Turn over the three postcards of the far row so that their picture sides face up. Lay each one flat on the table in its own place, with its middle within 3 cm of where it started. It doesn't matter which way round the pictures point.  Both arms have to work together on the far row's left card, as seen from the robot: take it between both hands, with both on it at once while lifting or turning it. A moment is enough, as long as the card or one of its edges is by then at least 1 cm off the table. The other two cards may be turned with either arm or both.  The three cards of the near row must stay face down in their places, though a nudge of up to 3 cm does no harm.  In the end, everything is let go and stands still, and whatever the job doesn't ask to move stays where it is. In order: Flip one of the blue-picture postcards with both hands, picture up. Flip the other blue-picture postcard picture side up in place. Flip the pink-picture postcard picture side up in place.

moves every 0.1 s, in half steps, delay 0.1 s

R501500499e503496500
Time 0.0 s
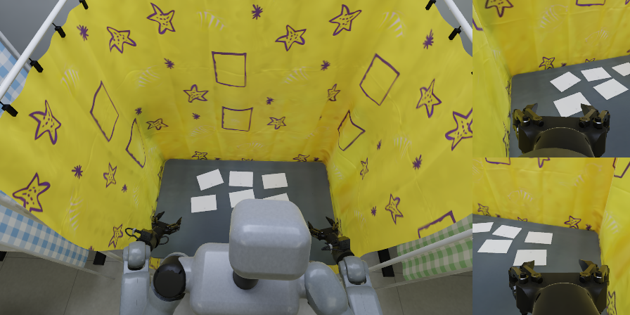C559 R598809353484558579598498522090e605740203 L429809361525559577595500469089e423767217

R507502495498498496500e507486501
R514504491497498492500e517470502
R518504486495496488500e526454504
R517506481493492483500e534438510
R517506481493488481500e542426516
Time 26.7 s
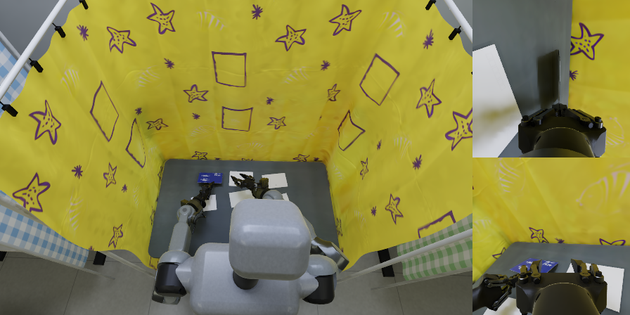C559 R506838426443547567582541540061e601797300 L472855426538542583502410544001e436805278

R598584484479526511500e482520433
R576566482485518508500e486514450
R546542485490510505500e491508468
R521520492496506502500e496504486
R504508496
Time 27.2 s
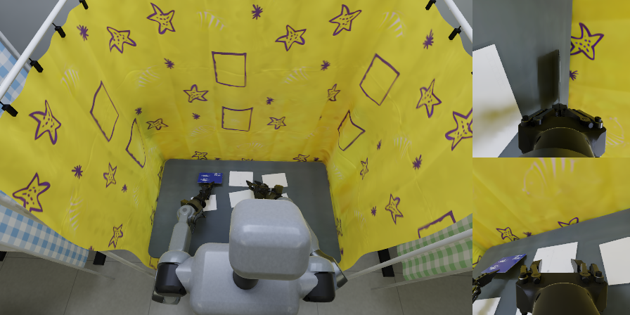C559 R525853424451552570584551520061e598801287 L472855426538542583502410544001e436805278

R500506497
R498506496
R500504497
R500504497
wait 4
L500500500494500500540
L500502500486500501540
L502494504486500501540
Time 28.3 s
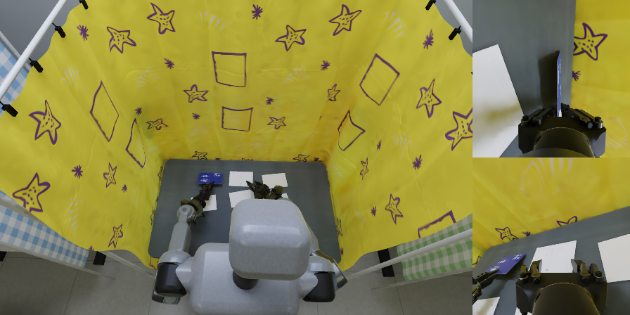C559 R525853423451552570584551520061e598801286 L472857425538545581503412547019e435805278

Re516492509 L503494503486500501540e480496517
Re520490510 L503496500484500499540e475494518
R503498503 L504498498485502502535
R504496504 L506496500492502500520
L506496500497502500508
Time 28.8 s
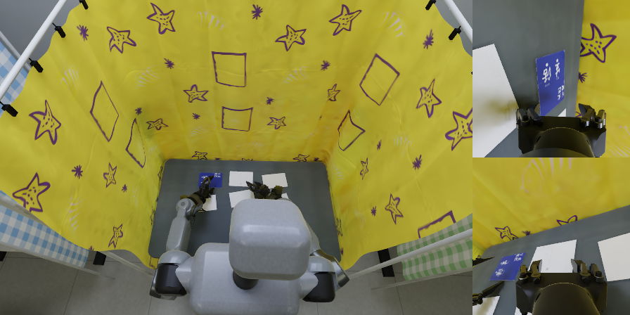C559 R525854423452552570584551520061e600800287 L472856426537555575503419558084e433805282

L504502493
Re518490510 L504498490e481494494
Re519490512 L502496489503506506500e473492494
L504498490506510514500
L509496490511516521500
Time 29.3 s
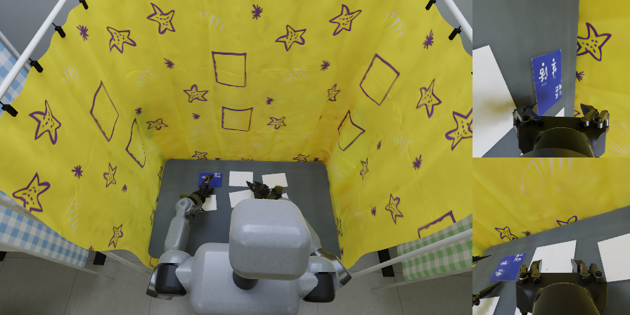C559 R525853423452552570584551520061e602799288 L472854425537555575507418556088e429804282

L515490489513520525500
L518494489513520528500
L524494492516520528500
Re513492509 L528498493514520526500
Re513492509 L528498496514520526500
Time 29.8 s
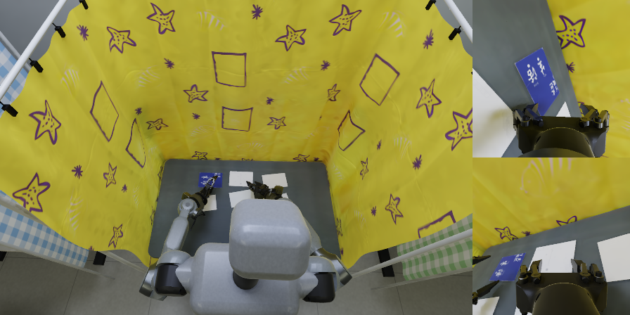C559 R525853423452552570583552519061e602799289 L475852424537553576535416541088e423801282

L531496496516520528500
L531500496516520528500
L537502495514522526500
L535504497514520529500
L532508497514520529500
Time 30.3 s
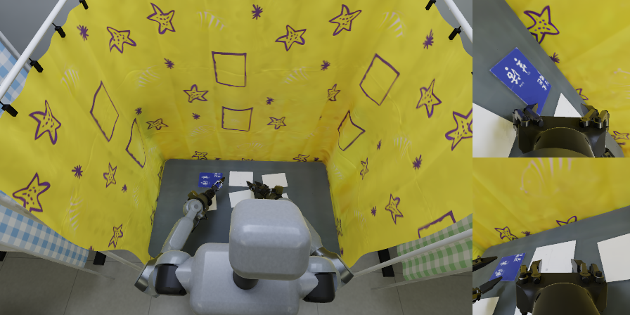C559 R525853423452552570584551520061e604798290 L482851424538551577562424520088e419800286

L537510495514520526500
L534512498514518526500e502500515
Re509494508 L535514497516518528500e505500515
Re509494508 L535516497516520528500
L532516497513520528500
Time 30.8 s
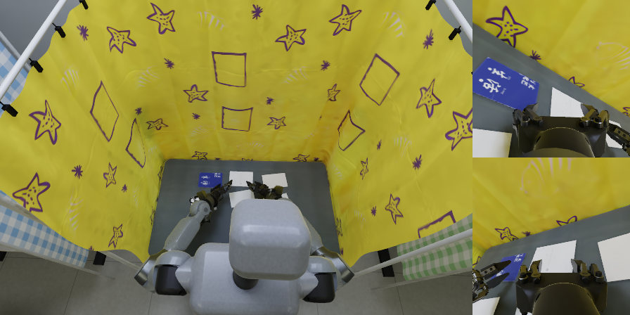C559 R525853423452552570583551519061e605798290 L491853424539548578581441496088e418799290

L525518499513518528500
L527516500516518528500
L524520497514518529500
L523520499514518529500
R500508500 L518520500516518528500
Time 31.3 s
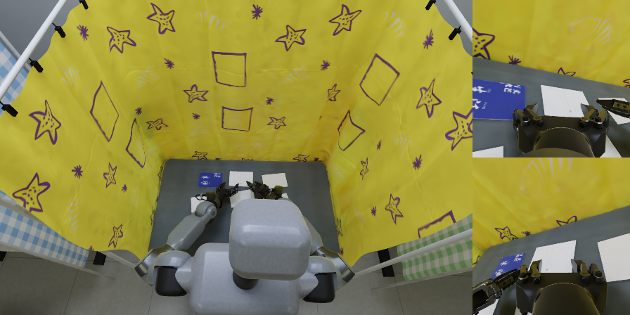C559 R525854423452552570584551520061e605797290 L499856424541547578590466474088e417797297

R500516500 L515520498516520528500
R499526499 L507522498509512519500
R499526499 L503520500503504511500e510504504
R499522499 L503520500502502507500e511506499
R499512499 L501512499
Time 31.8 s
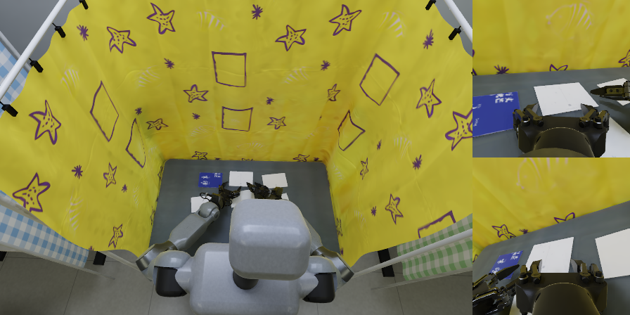C559 R525858423452552570584551520061e604798291 L503860424542546578590485460088e417797301

R497510500 L497514497
R497510500 L499514499
R499514499 L500516497
R497514500 L499516499
R497514500 L499514499
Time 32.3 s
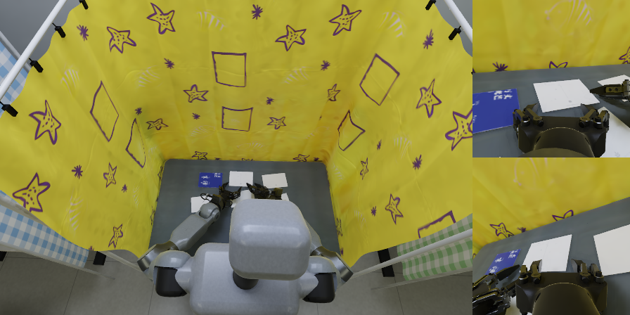C559 R525860423452552570584551520061e604798291 L502863424542547578591485460088e418797301

R497510500 L499512499
R499506499 L499508499
R500506497 L499506499
R500506497 L497506497
R500506497 L497508497
R500506497 L497506497
R500506497 L499506499
R500506497 L499506499
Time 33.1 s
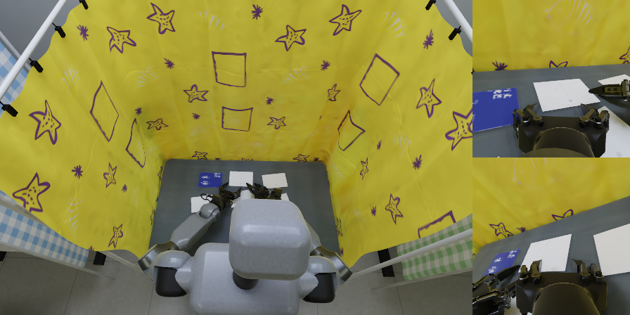C559 R525861424452552571584551520060e603798291 L502863424542546578591485460088e419797301

R500506497 L497506497
R500506497 L497506497
R500504497 L500504497
R500504497 L500504497
R500504497 L497504497
R500504497 L497504497
R500504497 L500504497
R500504497 L500504497
R500504497 L499504499
R490502496 L499504499
R480502498 L499502499
R473502497 L500502500
R473502497
R480502498
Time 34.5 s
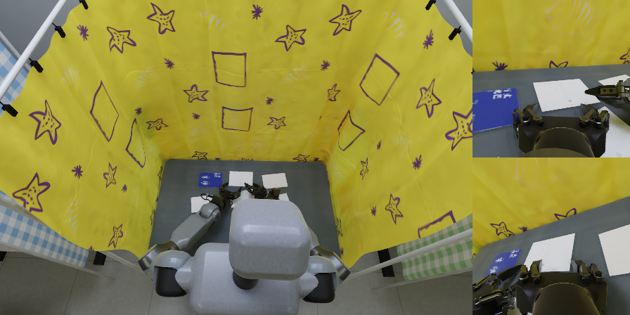C559 R522861424452552571584551520060e601799292 L502863425542546578591485460088e419798301

R489502498
R491500498
R493500496
R493498496
R493498496
R493496496
R493492496
R493486496
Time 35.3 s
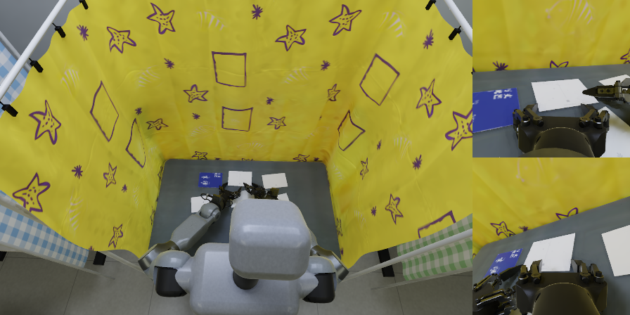C559 R521861424452552571584551519060e600799292 L502863425541546578591485461089e419798301

R491482498
R492480500
R492476503
R493472505
R492468506
